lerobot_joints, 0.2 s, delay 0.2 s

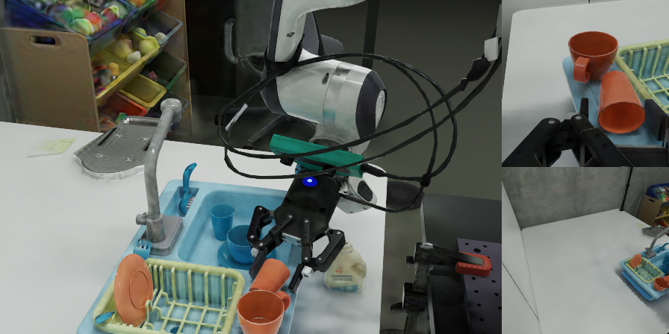R joints -4 46 -28 -129 82 94 7, 413 -34 118, 26 87 -42, 96 -29 -1, 57. Camera 322 537 640, 18 -84 -51, -98 -21 0
{"j1.pos": -4.0, "j2.pos": 46.3, "j3.pos": -28.3, "j4.pos": -129.3, "j5.pos": 81.8, "j6.pos": 94.0, "j7.pos": 7.2, "grip.pos": 65}

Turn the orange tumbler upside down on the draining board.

{"j1.pos": 12.5, "j2.pos": 32.0, "j3.pos": -33.8, "j4.pos": -140.2, "j5.pos": 82.7, "j6.pos": 117.6, "j7.pos": 16.0, "grip.pos": 65}
